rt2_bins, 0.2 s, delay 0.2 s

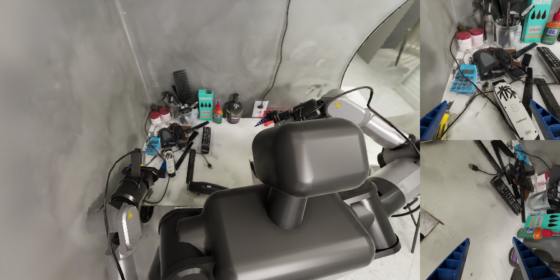R 382 -132 174, 27 67 -69, 70 35 62, 55. L 349 339 114, 91 -23 -34, -24 -97 0, 101. Camera -78 165 722, 63 -10 -77, -17 -99 0

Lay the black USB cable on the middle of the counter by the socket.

0 126 165 114 88 113 172 150 128 128 128 128 128 128 0
